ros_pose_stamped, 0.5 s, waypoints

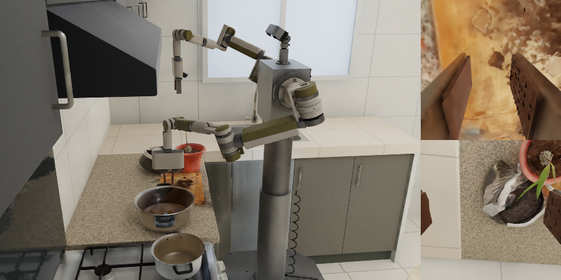R 476 -399 419, 0 -1 -100, -9 100 -1, 84. L 540 9 47, 1 0 -100, -100 0 -1, 28. Camera 511 1776 912, -9 -93 -34, -100 10 0
right_pose: {position: {x: 0.4762, y: -0.3988, z: 0.4192}, orientation: {x: -0.045, y: 0.999, z: -0.003, w: 0.001}}
right_gripper: {position: 0.0838}
left_pose: {position: {x: 0.5402, y: 0.0088, z: 0.0468}, orientation: {x: -0.708, y: 0.706, z: -0.002, w: 0.003}}
left_gripper: {position: 0.0280}

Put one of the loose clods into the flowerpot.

right_pose: {position: {x: 0.4763, y: -0.3989, z: 0.4193}, orientation: {x: -0.044, y: 0.999, z: -0.004, w: 0.002}}
left_pose: {position: {x: 0.5400, y: 0.0089, z: 0.0243}, orientation: {x: -0.710, y: 0.705, z: -0.002, w: 0.003}}
left_gripper: {position: 0.0276}
